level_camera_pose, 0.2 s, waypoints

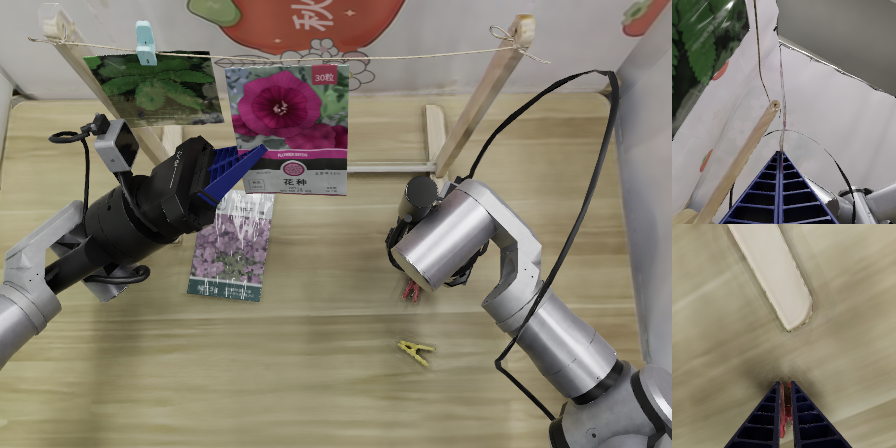R 131 936 139, 4 100 9, 90 1 -43, 12. L -82 606 213, 77 -56 30, -2 -50 -87, 2. Camera 954, 0 98 21, 100 0 0
R533734285504600509590501457012 L480652303577444530498450413002

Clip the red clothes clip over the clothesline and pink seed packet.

R533734284504600509590500457005 L480652303577444530498450413000
